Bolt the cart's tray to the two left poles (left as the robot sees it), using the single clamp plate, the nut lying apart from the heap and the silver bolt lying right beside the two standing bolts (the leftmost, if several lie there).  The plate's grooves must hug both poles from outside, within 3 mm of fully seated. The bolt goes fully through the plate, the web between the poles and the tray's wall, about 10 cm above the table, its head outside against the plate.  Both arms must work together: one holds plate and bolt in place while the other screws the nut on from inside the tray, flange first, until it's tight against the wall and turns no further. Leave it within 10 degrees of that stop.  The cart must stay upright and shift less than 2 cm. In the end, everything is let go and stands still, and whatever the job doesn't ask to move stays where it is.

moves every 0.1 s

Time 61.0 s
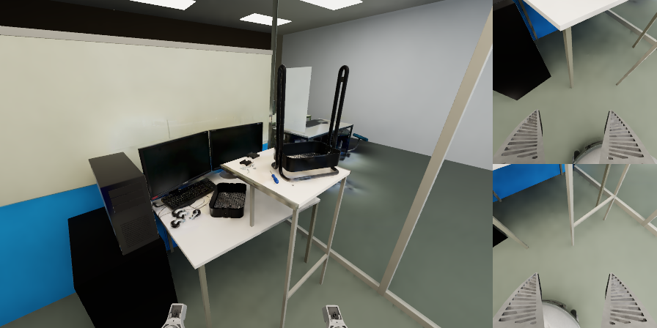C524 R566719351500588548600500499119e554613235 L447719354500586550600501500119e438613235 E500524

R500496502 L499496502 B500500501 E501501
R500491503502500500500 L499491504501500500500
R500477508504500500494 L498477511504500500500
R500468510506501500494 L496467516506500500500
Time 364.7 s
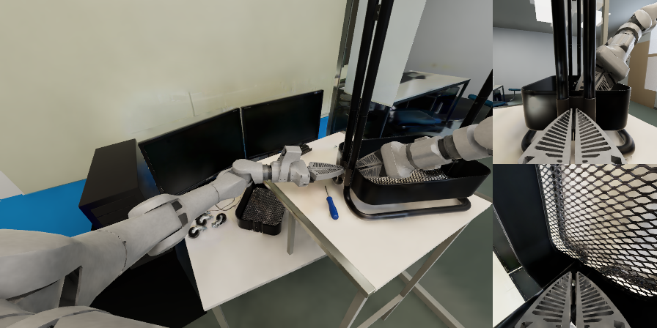C536 R579611383451567556501564424006e630519258 L573610384600507501501501400003e441571318 E513536

R498497503490499500500
R498497503489499500500
R498497503489500500500
R498497504489500500500
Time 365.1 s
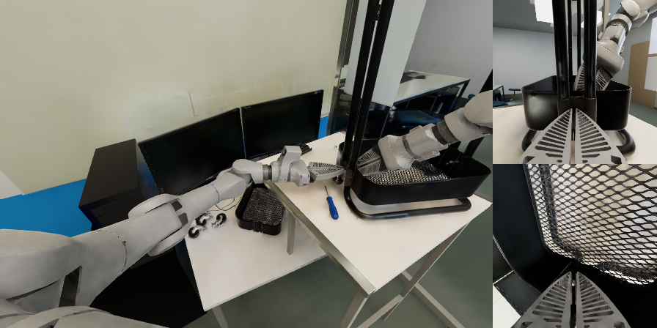C536 R579611383451576544501550414006e627517266 L573610384600507501501501400003e441571318 E513536

R498497504489500500500
R498498504489500500500e489506522
R498498505489500500500e487508524
R498499505489501500500
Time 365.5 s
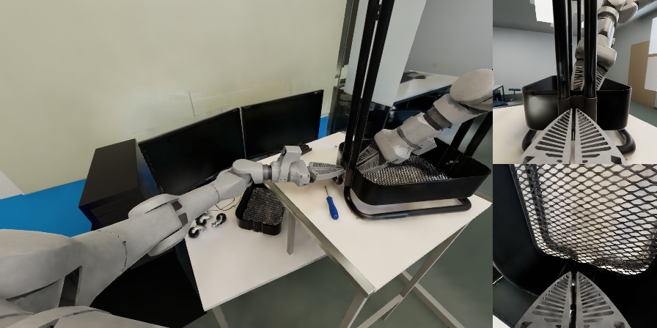C536 R579611383451582530502535406006e622518275 L573610384600507501501501400003e441571318 E513536

R498499504490500500500
R498499504491500500500
R498499504494501500500
R498499504496501501500
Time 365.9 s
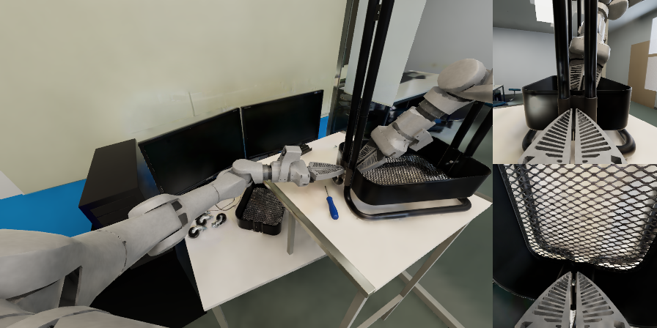C536 R579611383452586519502523403006e617521282 L573610384600507502501501400003e441571318 E513536

R497499504
R498499503
R498498503
R498498503
R498498503
R498498503
R498498503
R498498502
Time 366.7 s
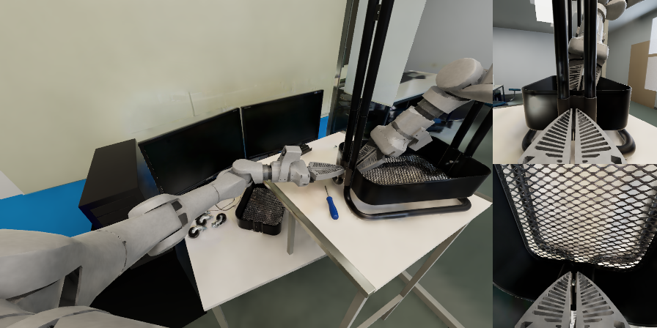C536 R579611383452586518501522402006e616522283 L573610384600507502501501400003e441571318 E513536

R498498502501500500514
R499498503501500500506
R500498502502500500500
R501499501503500501500
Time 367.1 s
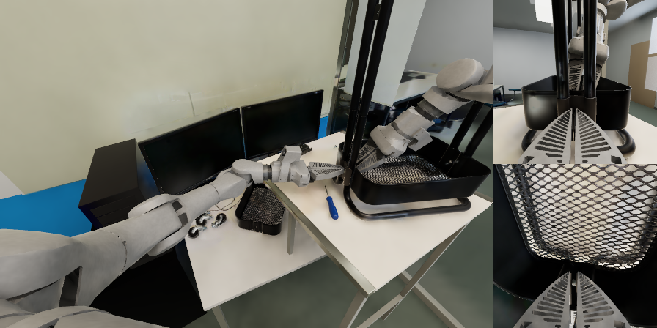C536 R579611383452585520501523403009e617521282 L573610384600507502501501400003e441571318 E513536

R501499500503500501500
Re502490497
R502499500507500500500e508484488
R499496502513499500500
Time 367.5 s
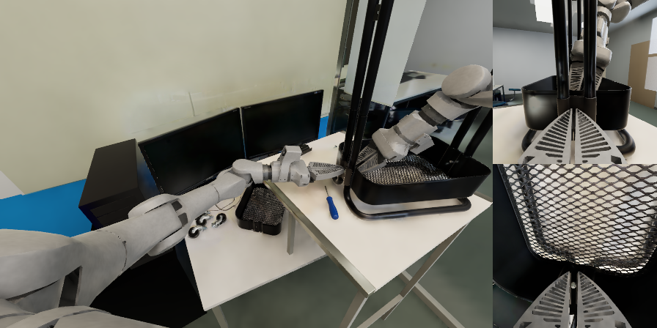C536 R579612383451583526501531405010e620518278 L573610384600507502501501400003e441571318 E513536

R500495500515500500500
R501495500515500501500
R500495501515500501500
R501496501516500501500
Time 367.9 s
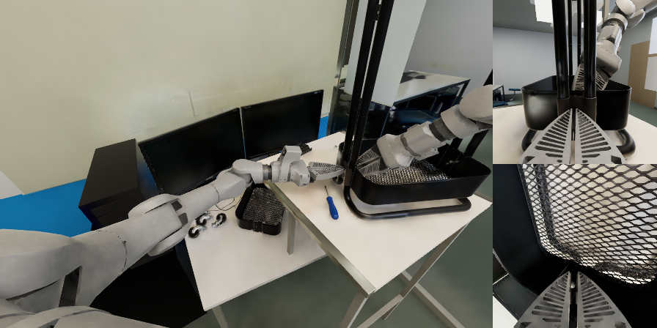C536 R579612383451576544501551414010e626515267 L573610384600507502501501400003e441571318 E513536

R500496501515500501500
R500496500513500501500
R500497500511500501500e511515478
R500498501510501500500e509517480
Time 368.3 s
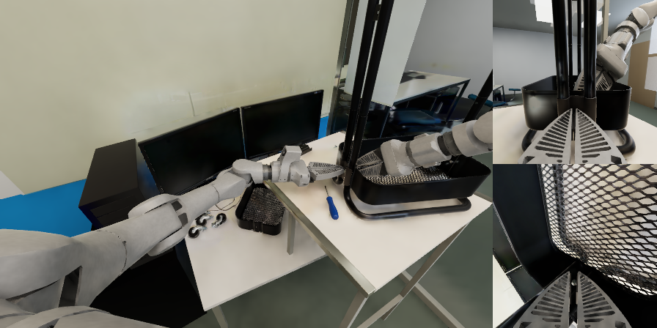C536 R579611383451566556502566425011e630518259 L573610384600507502501501400003e441571318 E513536

R501501500506502501500
R500501500504501501500
hold
R500501500
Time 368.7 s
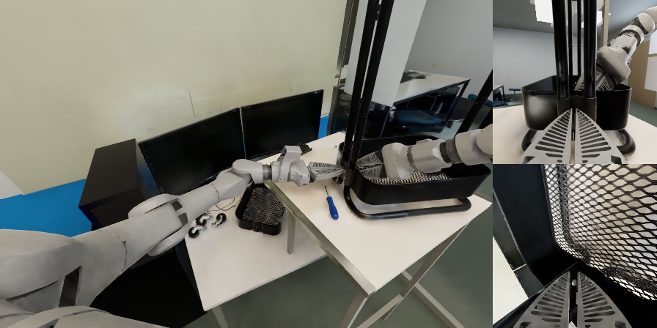C536 R579610383451563561500570428011e631521256 L573610384600507502501501400003e441571318 E513536

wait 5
R500501499
R500501499500500500495
R500501499500499500495
hold
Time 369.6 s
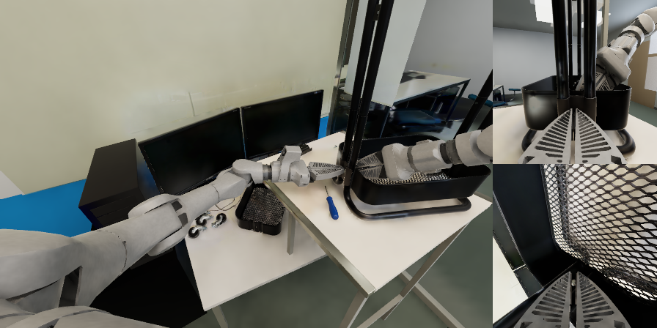C536 R579611383451562561500570428008e631521255 L573610384600507502501501400003e441571318 E513536

hold
hold
R499499501498500499500
R499498502497500499500
